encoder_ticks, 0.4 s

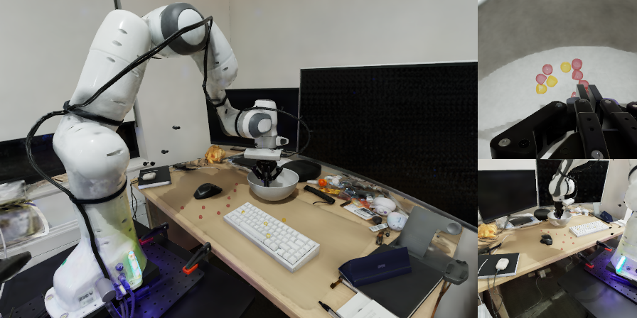R joints -11 29 0 -117 -4 145 -23, 583 -113 53, -2 -2 -100, -25 97 -2, 9. Camera -217 -560 503, 76 56 -34, 58 -81 -4
1927,2379,2050,721,2003,3699,1787,9

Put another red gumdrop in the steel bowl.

1916,2396,2056,728,2025,3726,1758,0
